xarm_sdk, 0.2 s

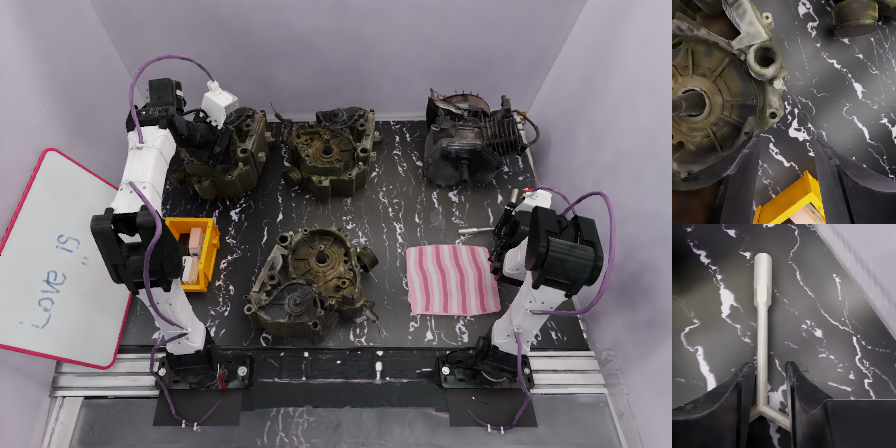R 381 -445 19, 86 -39 -34, -41 -91 0, 24. L 453 288 200, 52 -42 -74, -64 -77 0, 40. Camera -183 18 949, 51 0 -86, 0 -100 0
right.set_servo_cartesian([381.4, -444.9, 18.8, 180.0, -70.2, -24.2])
right.set_gripper_position(241)
left.set_servo_cartesian([452.7, 287.6, 200.3, -179.8, -42.1, -39.6])
left.set_gripper_position(395)

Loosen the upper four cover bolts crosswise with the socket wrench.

right.set_servo_cartesian([387.4, -440.8, 16.6, 180.8, -71.8, -24.0])
right.set_gripper_position(237)
left.set_servo_cartesian([452.6, 287.4, 200.1, -179.8, -42.1, -39.6])
left.set_gripper_position(402)
